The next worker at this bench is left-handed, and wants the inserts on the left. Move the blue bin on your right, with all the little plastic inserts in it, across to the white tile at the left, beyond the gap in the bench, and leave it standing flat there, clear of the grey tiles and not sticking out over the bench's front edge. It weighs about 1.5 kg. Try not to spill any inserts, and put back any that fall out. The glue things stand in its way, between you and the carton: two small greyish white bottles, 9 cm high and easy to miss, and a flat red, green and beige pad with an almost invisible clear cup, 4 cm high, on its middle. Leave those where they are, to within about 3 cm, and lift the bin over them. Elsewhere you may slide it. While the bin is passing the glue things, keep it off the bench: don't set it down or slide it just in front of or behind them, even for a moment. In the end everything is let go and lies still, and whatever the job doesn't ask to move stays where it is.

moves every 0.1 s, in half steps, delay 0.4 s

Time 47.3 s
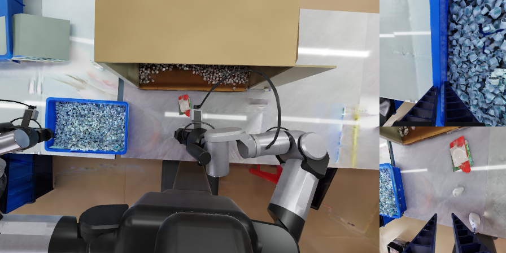C592 R495696238464591520592538493027e584640227 L333721237479597515597522494012e377608190

R510498500 L454492498503500512490
R504500500 L454492498503500512490
L454490496503500512490
L456492496502502510490
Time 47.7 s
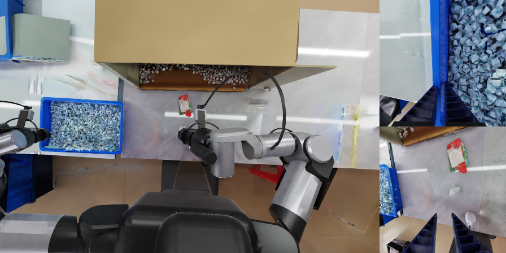C592 R497694238464591520592538494027e587639226 L327721237476596517596526494012e376609190

L456492496502502510490
L458492496502500510490
L464490500500500510490
L466492500500500510490
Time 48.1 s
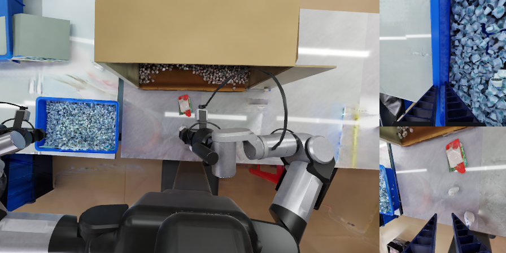C592 R499694238464591520592538493027e588639225 L321721237471594519595531494013e376612190

L462492498502500510490
L458490498502500510490
L456484498500500510490
L454482498501500512490
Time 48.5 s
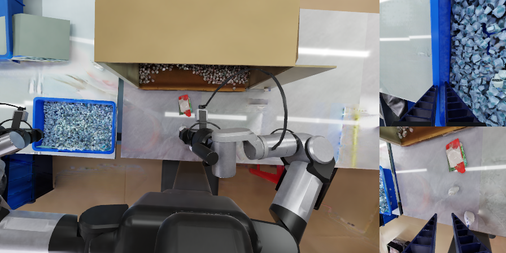C592 R499694238464591520592538493027e588639225 L317722237468593520594533494014e376614190

L454482496501500512490
L472494495500500506490e500514492
L482500499e500516492
L482500497
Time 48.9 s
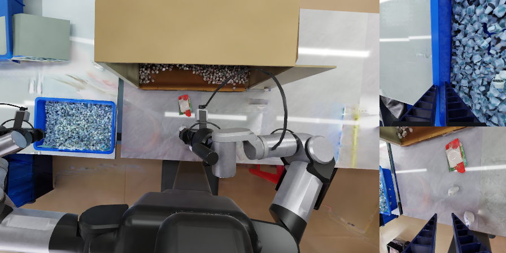C592 R499694238464591520592538493027e588639225 L317725237469593520594533494014e376617190

L482498497
L482496497500500506490
L480494497500500506490
L482496499
